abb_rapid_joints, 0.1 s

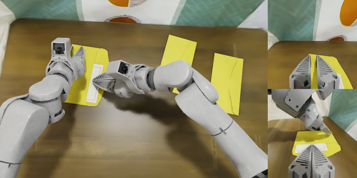R joints -35 -11 -37 -77 -3 -41 50, 477 124 20, 29 69 -66, 93 -37 2, 0. L joints 32 35 40 -84 -66 47 27, 605 183 22, 72 -12 -69, -16 -99 0, 25. Base. Camera 222 64 762, 27 -8 -96, -15 -99 4
T_ROB_R: MoveAbsJ [-34.8,-11.5,-36.9,-77.2,-2.6,-41.0,49.7], vmax, fine, tool0;
T_ROB_R: g_MoveTo 0.0;
T_ROB_L: MoveAbsJ [32.2,35.1,39.7,-83.9,-66.5,47.0,26.9], vmax, fine, tool0;
T_ROB_L: g_MoveTo 25.1;
Set_base [0.0,0.0,0.0];

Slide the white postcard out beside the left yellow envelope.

T_ROB_R: MoveAbsJ [-36.1,-13.5,-36.1,-79.9,-2.5,-41.2,50.6], vmax, fine, tool0;
T_ROB_L: MoveAbsJ [31.9,34.9,40.0,-83.4,-66.5,47.4,26.8], vmax, fine, tool0;
T_ROB_L: g_MoveTo 26.2;
Set_base [-0.3,0.2,0.0];
